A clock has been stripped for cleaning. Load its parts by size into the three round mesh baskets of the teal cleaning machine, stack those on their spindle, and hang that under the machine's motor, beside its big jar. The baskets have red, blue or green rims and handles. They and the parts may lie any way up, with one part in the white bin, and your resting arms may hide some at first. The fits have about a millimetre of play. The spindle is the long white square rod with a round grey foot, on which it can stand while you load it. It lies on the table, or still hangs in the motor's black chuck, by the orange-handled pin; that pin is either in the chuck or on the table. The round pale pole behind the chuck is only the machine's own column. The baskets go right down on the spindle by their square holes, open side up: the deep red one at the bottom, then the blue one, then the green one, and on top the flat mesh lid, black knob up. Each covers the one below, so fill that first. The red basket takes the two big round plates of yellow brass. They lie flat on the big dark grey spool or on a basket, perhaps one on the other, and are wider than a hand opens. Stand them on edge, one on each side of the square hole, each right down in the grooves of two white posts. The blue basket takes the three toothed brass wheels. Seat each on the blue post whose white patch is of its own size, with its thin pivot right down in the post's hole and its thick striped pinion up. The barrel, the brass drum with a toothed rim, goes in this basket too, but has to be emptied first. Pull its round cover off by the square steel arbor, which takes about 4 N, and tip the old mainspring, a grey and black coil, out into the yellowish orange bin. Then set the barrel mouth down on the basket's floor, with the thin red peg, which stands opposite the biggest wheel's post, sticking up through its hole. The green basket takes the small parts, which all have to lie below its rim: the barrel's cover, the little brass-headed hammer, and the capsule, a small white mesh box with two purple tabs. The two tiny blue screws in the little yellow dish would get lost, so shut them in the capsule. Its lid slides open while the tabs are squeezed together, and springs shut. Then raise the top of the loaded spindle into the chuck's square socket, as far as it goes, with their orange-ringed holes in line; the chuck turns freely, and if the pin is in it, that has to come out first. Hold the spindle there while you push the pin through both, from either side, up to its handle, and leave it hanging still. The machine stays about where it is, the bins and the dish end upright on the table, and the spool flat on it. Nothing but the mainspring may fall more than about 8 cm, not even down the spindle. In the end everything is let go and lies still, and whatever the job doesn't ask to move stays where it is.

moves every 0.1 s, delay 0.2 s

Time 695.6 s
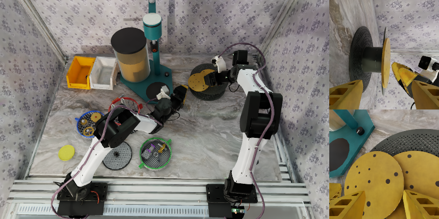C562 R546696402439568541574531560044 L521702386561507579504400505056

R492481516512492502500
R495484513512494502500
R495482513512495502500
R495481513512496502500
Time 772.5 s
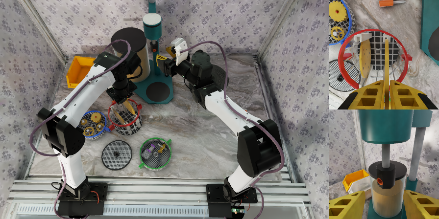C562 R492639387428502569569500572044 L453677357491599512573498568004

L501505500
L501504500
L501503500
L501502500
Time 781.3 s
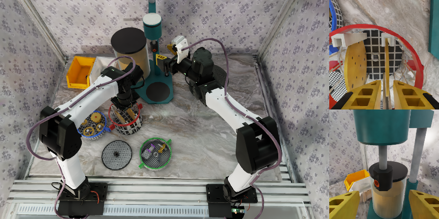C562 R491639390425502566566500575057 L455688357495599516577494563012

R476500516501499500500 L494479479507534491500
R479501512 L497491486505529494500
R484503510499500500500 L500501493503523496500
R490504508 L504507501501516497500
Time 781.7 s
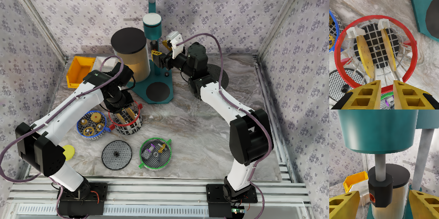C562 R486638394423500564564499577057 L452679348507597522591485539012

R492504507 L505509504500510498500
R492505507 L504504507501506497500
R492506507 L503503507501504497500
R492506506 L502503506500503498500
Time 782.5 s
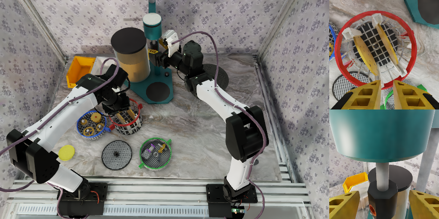C562 R484640396424502564564499576057 L453680347512597521595483526012

R500498500 L501504502
R500498500 L500504501
L500504500
L500504500
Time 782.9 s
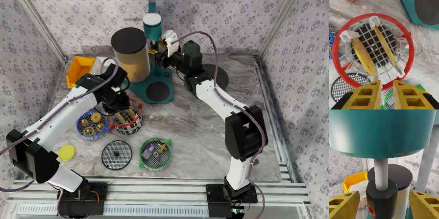C562 R484640396424502565565499576057 L453680348513597522595481525012

L500502500
hold
hold
hold
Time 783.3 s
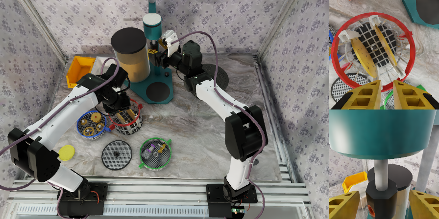C562 R484640396424502565565499576057 L453681348513597521595482525012

hold
R500499500500500500495
R500499500500500500495
R500499499500500500492
R500500500500500500492
R500501500500500500492
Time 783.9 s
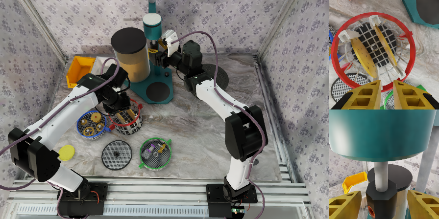C562 R484639397424502565565499576051 L453681348513597521595482525012

R500501500500500500492
R500501499500500500492
R500500499500500500492
R500501499500500500492
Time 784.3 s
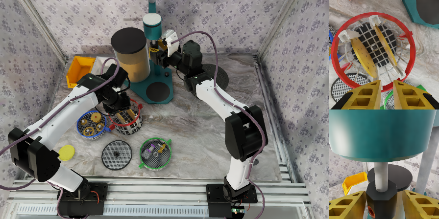C562 R484639397424502565565499576039 L453681348513597521595482525012

R500500499500500500492
R501501500500500500492
R502501501500501500492
R502501501500501500495
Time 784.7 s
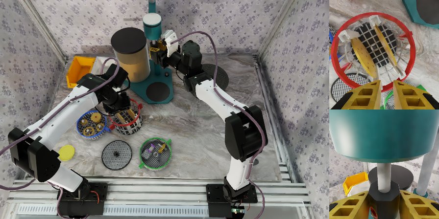C562 R483639396424502564564499576030 L453681348513597521595482525012

R502501501500500500495
R502501501500500500506
hold
hold
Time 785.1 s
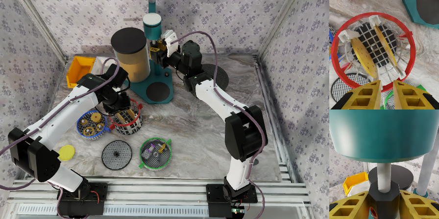C562 R483639396424502564564499576030 L453681348513597521595482525012

hold
R505496500501505501500
R510492500502510502500
R513491501502517503500
R515489502502522503500
R516489502502525503500
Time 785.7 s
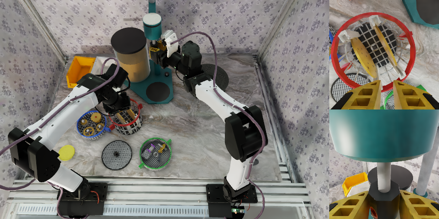C562 R483639396426500568568500574030 L453681348513597521595482525012

R517489501501526503500
R517490501501527502500
R517490502500528502500
R516496503499529501500
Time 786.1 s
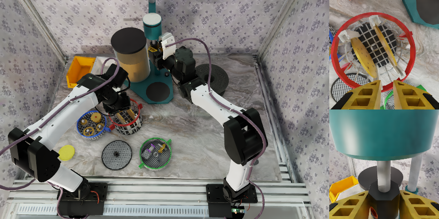C562 R483639396442500581581500558030 L453681348513597521595482525012

R514502505497529500500
R513501503497528500500
R512501502497527500500
R509501501497524500500
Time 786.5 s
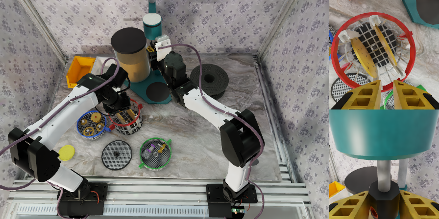C562 R484639396462500592592500538030 L453681348513597521595482525012

R505500500497521500500
R503500500498516500500
R501500499498511500500
R501500499498507500500
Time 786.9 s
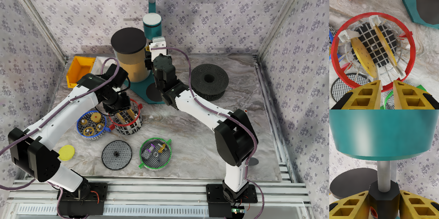C562 R484639396480500598598500520030 L453681348513597521595482525012

R501500499498505500500
R501500499498503500500
R500500499498503500500
R500500499498503500500
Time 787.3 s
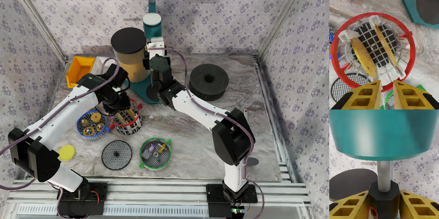C562 R484639396484500599599500516030 L453681348513597521595482525012

R500500499499502500522
R500499499499501500522
R500499500500500500513
R499498500
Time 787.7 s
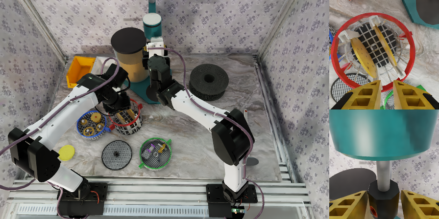C562 R484640396487502599599500513051 L453681348513597521595482525012

R498497500
R498497500
R498496500
R498497500
R498497500
R499498500
R499498500
R499498500
R500498500
R500498500
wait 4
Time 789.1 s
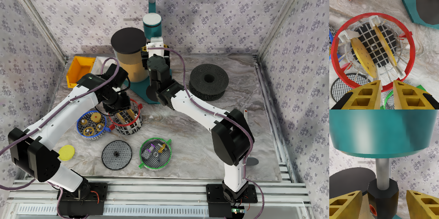C562 R484640396487502599599500513051 L453681348513597521595482525012

hold
hold
hold
hold
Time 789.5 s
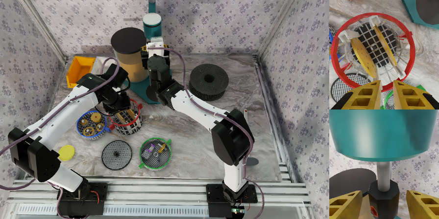C562 R484639396487501599599500513051 L453681348513597521595482525012

R504496492501501501500 L501500500502509496532
R509491485502502503500 L502499500504519493532
R512502473498501501500 L491499496508528489517
R513510461493500499500 L480499493512535487500
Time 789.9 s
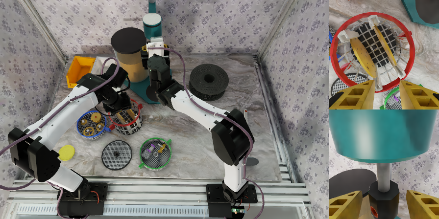C562 R484640396487501599599500513051 L453681348515597519596481521043

R521522453485500498500 L470494490521540485500
R530536450476501495500 L469489492529544484500
R547548455467502495500 L472494490537546486500
R559556458461502496500 L476498490543547488500
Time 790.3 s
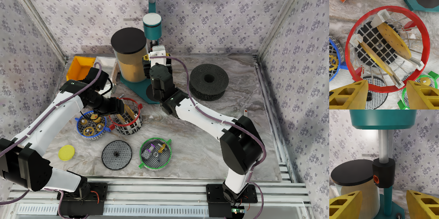C562 R488644384483510598599500517051 L441684344532593520595469493044

R565561456456502498500 L481506487548545493500
R573564454453503498500 L483510487552542496500
R574559452452504499500 L487514487552535501500
R572554448452503500500 L488515490551529504500
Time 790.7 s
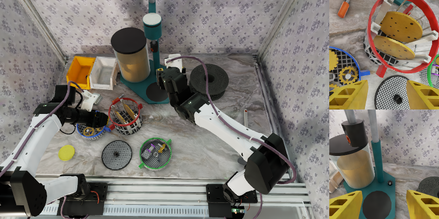C562 R504652373484541590599505515051 L429690337550580534582469453044

R573553445451502499500 L497514494543522504500
R573549443452501499500 L503514498534517504500
R572548443452501499500 L511508501524514502500
R571551442451501499500 L513504503517511500500
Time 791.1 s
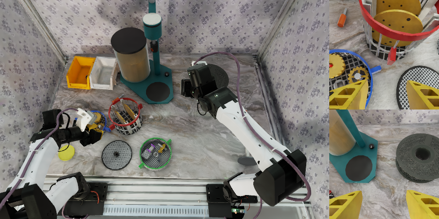C562 R528665364488574566599511506051 L424700331556568548572489431044

R570549442450501499500 L511497504514508500500
R568549443450500499500 L509496503511506499500
R568548442450500500500 L508497501508505499500
R567543440450500501500 L507497500507505498500
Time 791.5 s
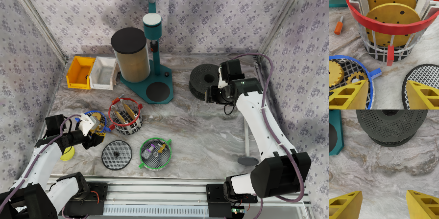C562 R554678355492594532599511493051 L425702332557564551569496427044

R569540444453501500500 L508497499507505498500
R569539447454501499500 L508497498506505498500
R556538447459502500500 L506497499505504499500
R543537447462502501500 L504496500505503499500
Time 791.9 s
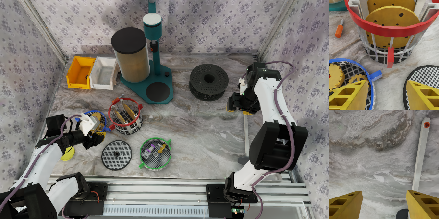C562 R578693347492600495598507483051 L426702332559563551567497426044

R521524452471500502500 L502497500503501500500
R507513458477498502500
R499502464482498501500
R496500465483498502500
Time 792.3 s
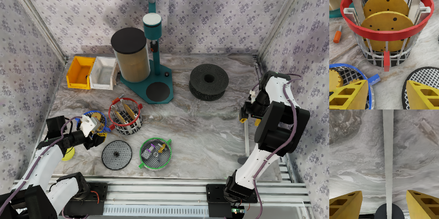C562 R589704342491597477598504479051 L427701332561560552565500424044

R496499466483499502500
R496499466483499502500
R496499466483499502500
R496499466483499502500
R495499468484500502500
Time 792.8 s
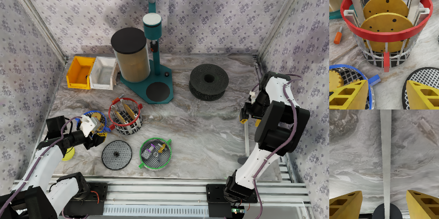C562 R590704341492597475598503480051 L427701332561560552565500424044

R495498473486500503500
R495496479489500502500
R496495484493500502500
R497495489495501502500
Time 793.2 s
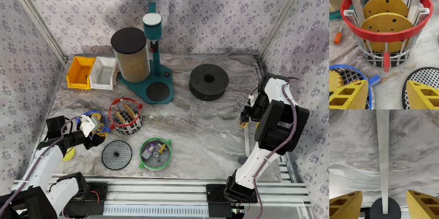C562 R589705336492594466598501480051 L427701332561560552565500424044

R498497493497501501500
R499497497
hold
hold
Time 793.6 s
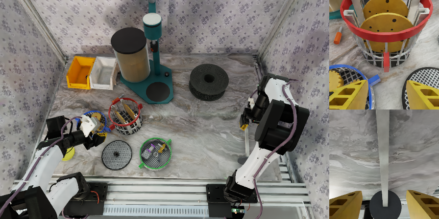C562 R589704333490592462598502480051 L427701332561560552565500424044

R500499502
R500500502
R500500502
R500500502
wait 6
